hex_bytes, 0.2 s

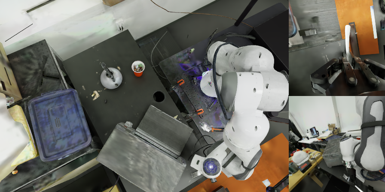R 362 1161 -113, 26 96 -12, 27 -20 -94, 14. Camera 1187, 0 97 26, 100 0 0

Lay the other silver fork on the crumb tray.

800800800800800800D6A
